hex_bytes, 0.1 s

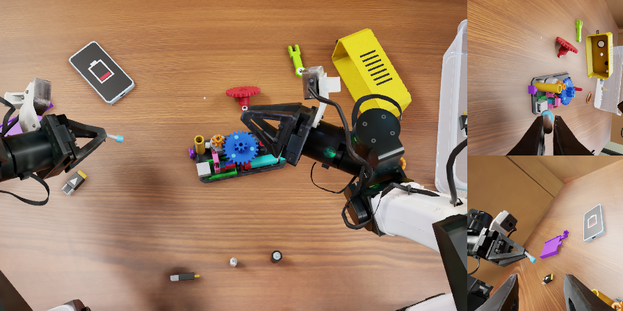R 37 717 299, -91 5 40, 29 76 58, 31. L -199 762 281, 69 57 45, 58 -80 12, 5. Camera 906, 1 95 31, 100 -1 0

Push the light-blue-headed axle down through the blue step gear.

7867A583D8957B388EAEF7BB8788487B679774AFFF
